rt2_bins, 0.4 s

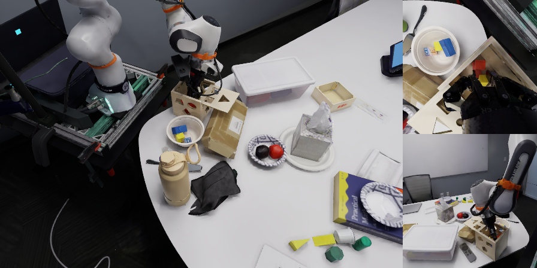R 288 123 85, -19 -18 -97, -69 73 0, 37. Camera 662 -571 834, -26 56 -79, 91 42 0

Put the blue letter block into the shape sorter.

0 129 127 169 127 118 92 128
